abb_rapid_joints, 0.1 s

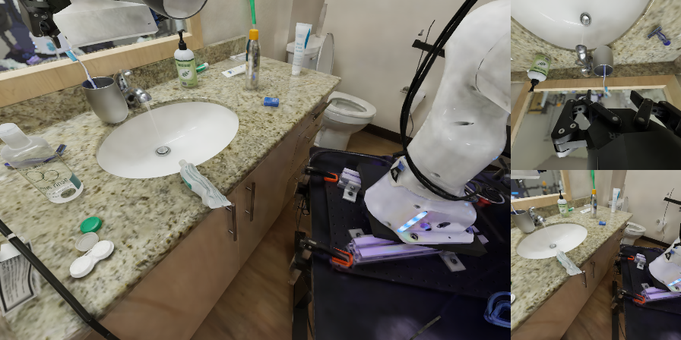R joints 2 15 -8 -113 -64 160 81, 732 -80 225, 62 -39 -68, 53 85 0, 84. Camera 301 339 355, 9 -70 -71, -98 -17 5
MoveAbsJ [1.9,15.2,-7.7,-112.5,-64.1,160.0,81.3], vmax, fine, tool0;
g_MoveTo 84.4;

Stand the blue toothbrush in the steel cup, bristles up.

Stop;
